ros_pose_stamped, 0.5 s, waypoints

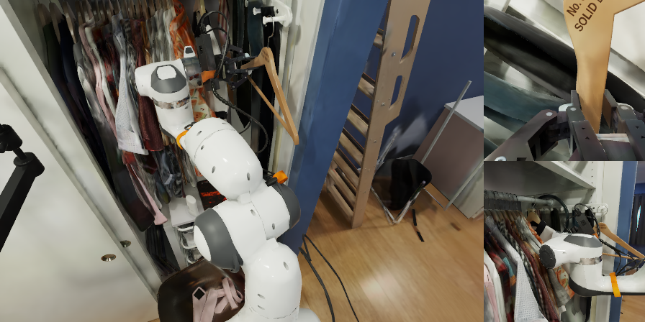R 643 101 726, 45 -89 -1, -50 -24 -83, 28. Camera -144 52 1111, 69 7 -72, 11 -99 0
pose: {position: {x: 0.6426, y: 0.1011, z: 0.7259}, orientation: {x: 0.359, y: -0.613, z: 0.702, w: 0.042}}
gripper: {position: 0.0277}

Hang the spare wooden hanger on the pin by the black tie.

pose: {position: {x: 0.6432, y: 0.1010, z: 0.7227}, orientation: {x: 0.356, y: -0.617, z: 0.701, w: 0.042}}
gripper: {position: 0.0538}
